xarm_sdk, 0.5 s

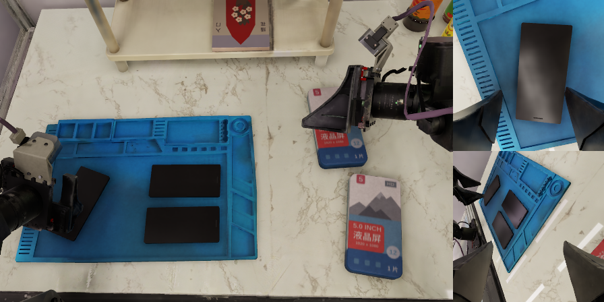R 351 -115 136, 30 90 -31, 53 -43 -73, 85. L 220 353 56, 65 -11 -75, -23 -97 -7, 74. Camera 1 1 701, 45 6 -89, 3 -100 -5
right.set_servo_cartesian([350.7, -114.9, 136.5, -113.2, -37.2, -4.1])
right.set_gripper_position(845)
left.set_servo_cartesian([220.4, 353.4, 55.8, -175.0, -41.1, -16.9])
left.set_gripper_position(733)

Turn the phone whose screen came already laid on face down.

right.set_servo_cartesian([350.8, -114.9, 136.5, -113.2, -37.2, -4.1])
right.set_gripper_position(850)
left.set_servo_cartesian([220.1, 348.1, 39.0, -174.6, -45.3, -22.8])
left.set_gripper_position(799)
